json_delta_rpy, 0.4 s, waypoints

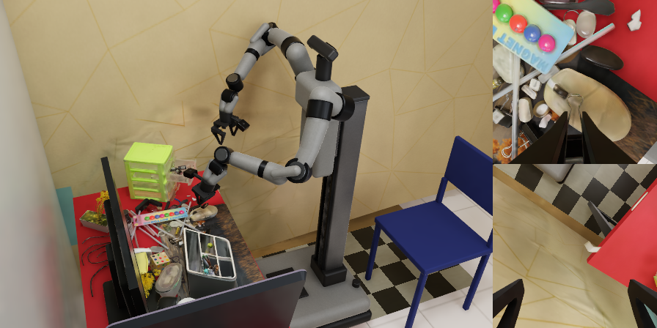R 300 -232 190, -1 1 -100, 82 57 0, 89. L 497 22 79, 24 -26 -94, -84 -54 -6, 12. Camera 845 1494 1289, -29 -77 -56, -94 35 0

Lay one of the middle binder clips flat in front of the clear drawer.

{"right": {"grip": 1.00}, "left": {"position": {"x": -78.3, "y": -123.1, "z": -3.5}, "rotation": {"roll": 2.9, "pitch": -4.1, "yaw": -24.6}, "grip": 0.06}}
